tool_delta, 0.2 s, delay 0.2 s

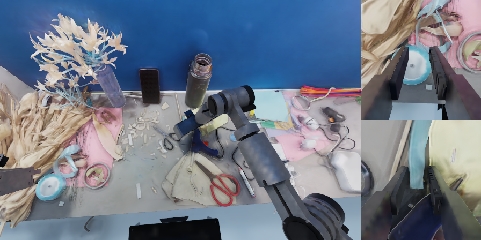R 76 603 256, -8 97 22, 86 -4 51, 20. L -394 484 59, -3 96 29, 100 1 9, 21. Camera 622, 5 90 44, 100 -6 0

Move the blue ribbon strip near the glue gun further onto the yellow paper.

R498499503500500499499 L500500500500500500499
